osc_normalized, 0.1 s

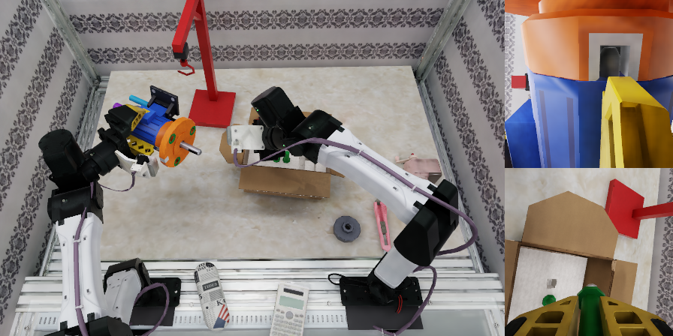R 315 4 247, 51 40 -76, 82 6 57, 12. L 289 251 327, 79 -60 -15, -14 7 -99, 86. Camera -169 3 956, 49 2 -87, 0 -100 -2

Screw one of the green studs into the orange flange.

[0.029, -0.015, -0.048, -0.043, 0.083, -0.057, 1.00, 0.004, 0.001, 0.002, 0.000, 0.000, 0.000, 0.02]
